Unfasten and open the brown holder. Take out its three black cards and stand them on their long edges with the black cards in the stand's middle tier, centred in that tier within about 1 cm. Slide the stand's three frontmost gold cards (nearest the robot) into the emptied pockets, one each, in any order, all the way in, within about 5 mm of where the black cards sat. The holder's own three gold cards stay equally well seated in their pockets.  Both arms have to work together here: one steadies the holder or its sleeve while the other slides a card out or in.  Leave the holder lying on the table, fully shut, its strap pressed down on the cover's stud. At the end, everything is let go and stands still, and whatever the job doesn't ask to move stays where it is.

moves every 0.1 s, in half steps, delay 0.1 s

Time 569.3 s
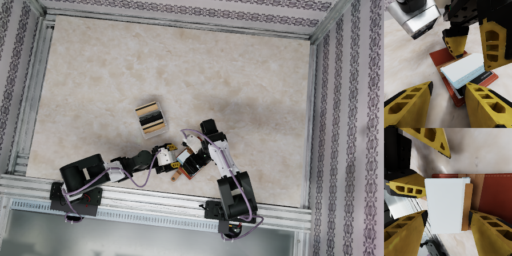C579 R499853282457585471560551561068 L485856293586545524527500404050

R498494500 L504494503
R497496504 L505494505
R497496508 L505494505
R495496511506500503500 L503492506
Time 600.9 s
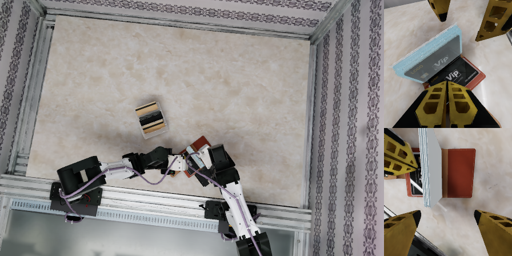C579 R517851279485598517579501562092 L492857288579561509499515401000

R479480541506504503500 L494512499
R479480541506504503500 L492514499499500506500
R478484539 L492514499499500506500
R484486532 L492514499497500506500
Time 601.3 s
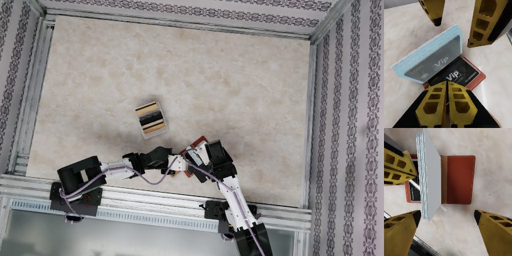C579 R515851282485598517578501562092 L492857288579561509499515401000

R483486530504504502500 L490516499497500506500
R483486530 L490518499497500508500
R482486532 L490518499497498508500
R482486532 L490520499497498508500
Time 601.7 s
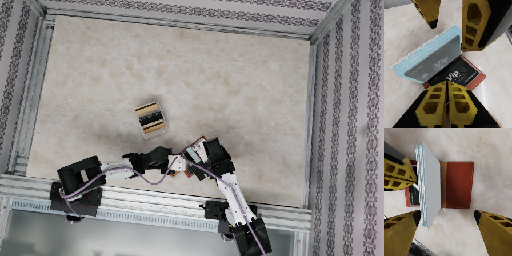C579 R514851284486598517578501562092 L492857288579561509499515401000

R483486528 L490520499497498508500
R487486524 L490518497497500508500
R490486519 L490518497497500508500
R490486517 L490518497497500508500
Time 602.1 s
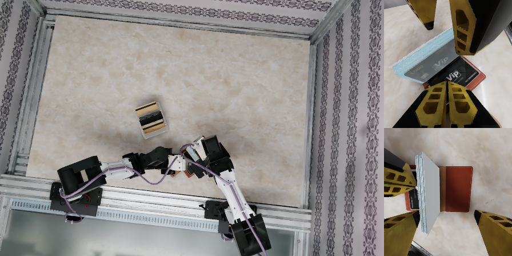C579 R513850286486597517578500562092 L492857288579561509499515401000

R490488517 L490518497497500508500
R490488517 L490520497497500508500
R493490513 L490518497497500508500
R497494506 L490518497497500508500
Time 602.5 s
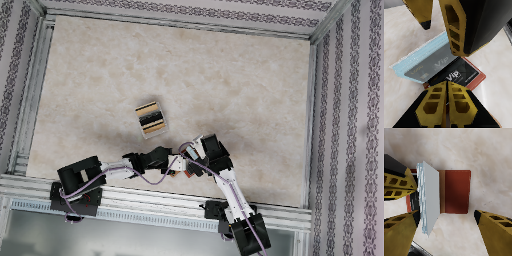C579 R512849288485597518579500562092 L492857288579561509499515401000

L490518497497500508500
L490520497497500508500
L490520497497500508500
R502500504 L490518497497500508500
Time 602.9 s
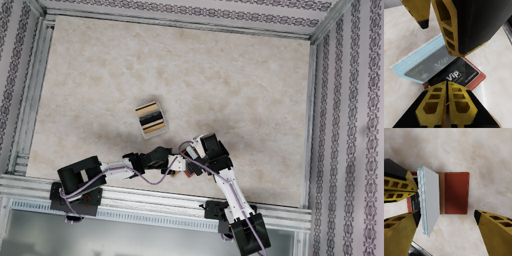C579 R512849288485597519579500561092 L492857288579561509499515401000

R507500505 L490520497497500508500
R511502509 L490518497497500508500
R513502510 L490518497497500508500
R516502512 L490518497497500508500
R516500514 L490520497497500508500
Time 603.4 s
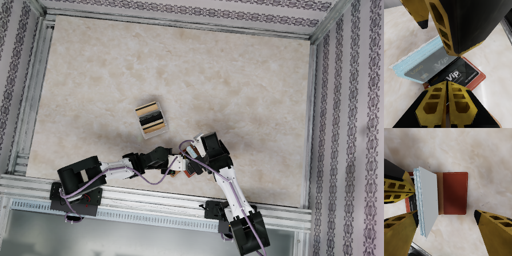C579 R513849289486597518580501560092 L492857288579561509499515401000

R516498516 L490520497497500508500
R518498518 L490518497497500508500
R518498518 L488518497497500508500
R520498518 L488518497497500508500
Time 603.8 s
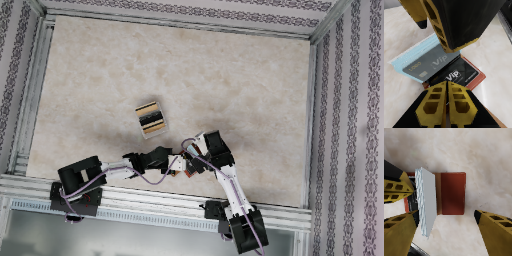C579 R514849290484597517579502561092 L493857288579560509500515401000

R518498516 L488518497497500508500
R516500514 L488518497497500508500
R514500512 L488518497497500508500
R513500510 L488518497497500508500
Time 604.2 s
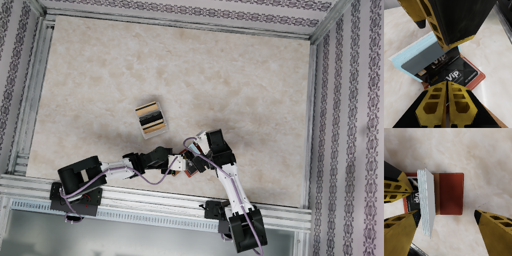C579 R515849291483597517579503561092 L493857288579560509500515401000

R513500510 L488518497497500508500
R513500510 L488518497497500508500
R511500511 L488520497497500508500
R511500509 L488520497497500508500
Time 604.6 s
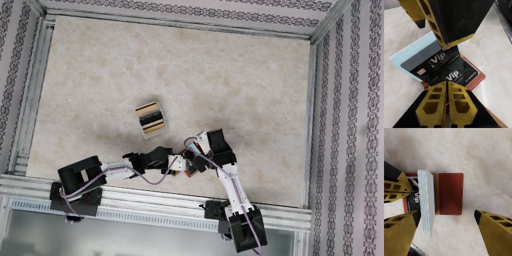C579 R515849291483597517579503561093 L493857288579560509500516401000

R509500509 L488520497497500508500
R509500507 L488520497497500508500
R507502507 L488520497497500508500
R507502505 L488520497497500508500
